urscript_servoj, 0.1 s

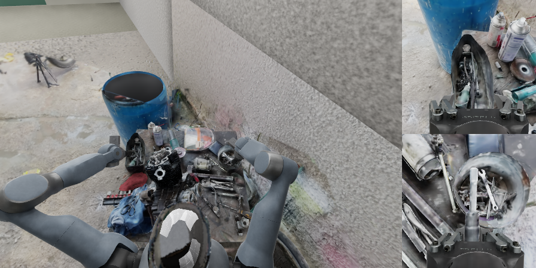R joints -117 -77 43 75 114 -30 -21, 631 -233 125, 24 0 -97, 71 -68 18, 27. L joints 88 37 -38 -102 -144 20 -25, 571 428 222, 57 10 -82, 18 -98 1, 74. Camera -77 -37 1197, 66 3 -75, 9 -100 3
servoj([-2.0419, -1.3419, 0.7529, 1.3073, 1.9820, -0.5227, -0.3711]) # right
rq_move(188) # right
servoj([1.5289, 0.6484, -0.6567, -1.7851, -2.5067, 0.3538, -0.4359]) # left
rq_move(72) # left

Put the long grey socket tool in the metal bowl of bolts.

servoj([-2.1771, -1.3818, 0.7533, 1.0545, 1.9135, -0.4831, -0.4683]) # right
rq_move(255) # right
rq_move(69) # left
